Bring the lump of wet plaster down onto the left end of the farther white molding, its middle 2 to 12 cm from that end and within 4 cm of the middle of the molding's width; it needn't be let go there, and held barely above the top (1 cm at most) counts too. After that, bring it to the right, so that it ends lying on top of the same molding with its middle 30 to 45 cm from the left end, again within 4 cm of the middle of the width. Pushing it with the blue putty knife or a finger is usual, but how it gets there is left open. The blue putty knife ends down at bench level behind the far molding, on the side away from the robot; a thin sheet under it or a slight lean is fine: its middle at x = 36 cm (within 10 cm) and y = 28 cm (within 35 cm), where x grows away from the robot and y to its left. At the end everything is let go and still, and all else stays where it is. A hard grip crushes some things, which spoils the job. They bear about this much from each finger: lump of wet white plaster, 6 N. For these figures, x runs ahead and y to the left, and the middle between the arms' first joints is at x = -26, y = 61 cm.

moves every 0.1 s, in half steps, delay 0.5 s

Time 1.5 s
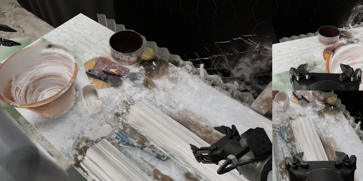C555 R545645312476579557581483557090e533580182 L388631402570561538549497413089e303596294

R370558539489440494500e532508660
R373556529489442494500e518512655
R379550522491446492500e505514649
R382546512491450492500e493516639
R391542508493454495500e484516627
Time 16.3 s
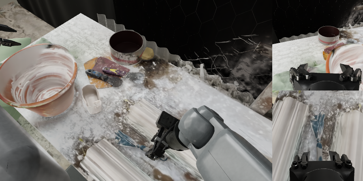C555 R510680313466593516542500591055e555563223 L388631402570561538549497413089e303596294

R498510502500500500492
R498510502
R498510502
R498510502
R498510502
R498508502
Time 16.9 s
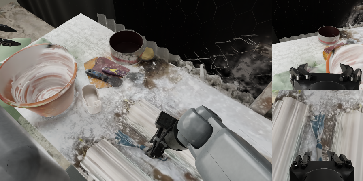C555 R509681314466593516542499591046e555563224 L388631402570561538549497413089e303596294

R498508502
R497508504
R497508504
R497510504
R498510502
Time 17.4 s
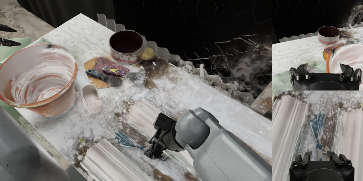C555 R509684314466593516542499591045e555564226 L388631402570561538549497413089e303596294

R498510502
R498510502
R498508502
R500504502
hold
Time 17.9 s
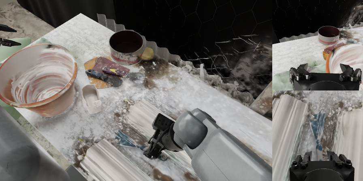C555 R508686315466593517542499591045e556564227 L388631402570561538549497413089e303596294

hold
hold
hold
R500500500500498500492
R500500500500498500492
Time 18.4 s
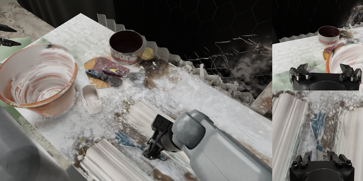C555 R507687315466593516542500591045e556565229 L388631402570561538549497413089e303596294

R500500500500500500484
R500500500500500500484
R500500500500500500484
R500500500500500500484
R500500500500500500486
R500500500500500500488
R500500500500500500492
R500500500500500500492
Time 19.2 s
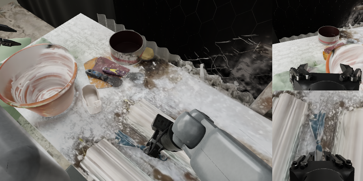C555 R507687315466593516542499591025e556565229 L388631402570561538549497413089e303596294

R500482500500500500492
R500464500
R505430507
R508408512
R520404528
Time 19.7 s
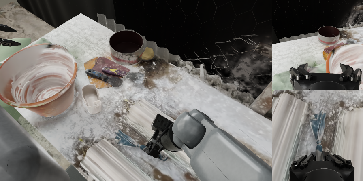C555 R507687315466593516542499591019e556564229 L388631402570561538549497413089e303596294

R528410535
R524448526
R512480514
hold
hold
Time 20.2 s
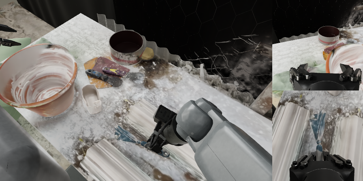C555 R508674315465593515542501591019e555561224 L388631402570561538549497413089e303596294

R506500503e501498506
R524506516498504500490e503498519
R549514535496510499490e506498536
R571522551496514499490e509500552
R586528565496516497490e509504564
R596532577494518497490e509510577
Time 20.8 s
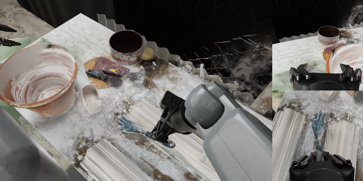C555 R511665319466592516542499591019e554558224 L388631402570561538549497413089e303596294

R597534587496520497490e508516586
R594536593498520498490e503522588
R589538596500520498490e501528589
R579536595502520500490e497532587
R568534589504518501490e494536580
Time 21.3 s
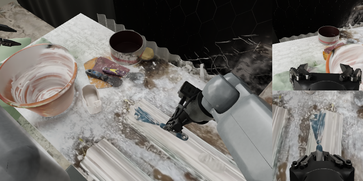C555 R527669330468593517552502585019e555558234 L388631402570561538549497413089e303596294

R558532579504514501490e492536572
R543528568504512501490e490532561
R530520552502510500490e490526545
R515512531e493518527
R504506513e498508512
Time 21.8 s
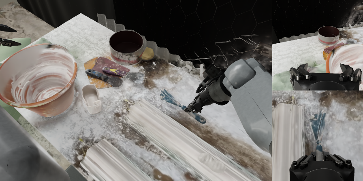C555 R550677353472593523567501574019e556564254 L388631402570561538549497413089e303596294

R499502504
hold
hold
hold
R500504502
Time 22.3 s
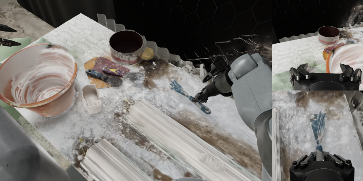C555 R559682366474593528573500569019e554570265 L388631402570561538549497413089e303596294

R500508500
R500510500
R500510500
R500510500
R500510500
R502510502
R502512502
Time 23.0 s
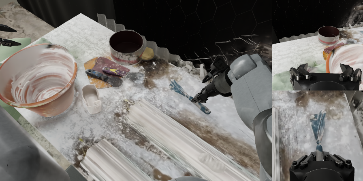C555 R558683366474593527573500569019e554571266 L388631402570561538549497413089e303596294

R500512500
R500510500
R502506500
R502504500
hold
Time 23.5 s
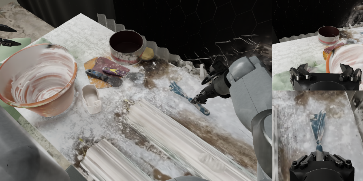C555 R558686366474593527573500569019e554572267 L388631402570561538549497413089e303596294

hold
hold
R500500500500500500530
R500500500500500500530
R500500500500500500523
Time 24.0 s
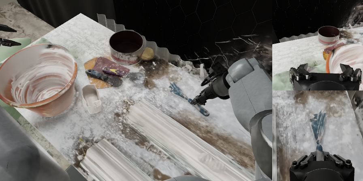C555 R558687366474593527573500569019e554573267 L388631402570561538549497413089e303596294

R500500500500500500506
hold
hold
hold
R507478493
R513454486
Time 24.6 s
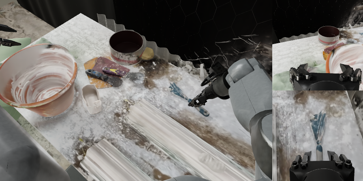C555 R558687366474593527573500569048e554573267 L388631402570561538549497413089e303596294

R526420478
R533402471
R538392470
R536392468
R524434480
R513476494
R501500496
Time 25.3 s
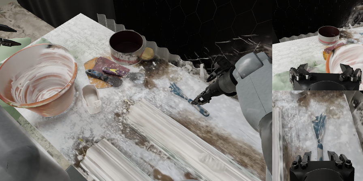C555 R561677363473593527572501569048e554568263 L388631402570561538549497413089e303596294

R499502496
R499502496
R501500496
hold
hold
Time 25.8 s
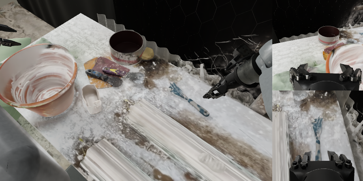C555 R566660359474592528573500569048e555560256 L388631402570561538549497413089e303596294

hold
hold
hold
hold
hold
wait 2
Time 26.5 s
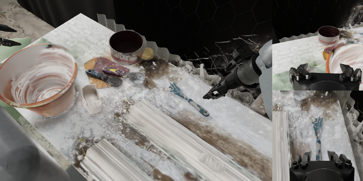C555 R566661359474593527573500569048e555560256 L388631402570561538549497413089e303596294

hold
hold
hold
hold
hold
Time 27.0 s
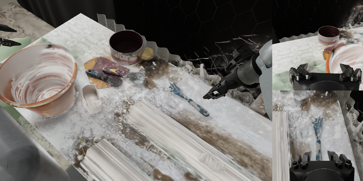C555 R566660359474593527573500569048e555560256 L388631402570561538549497413089e303596294

hold
hold
hold
hold
hold
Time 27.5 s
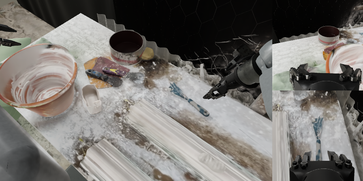C555 R566660359474593527573500569048e555560256 L388631402570561538549497413089e303596294

done
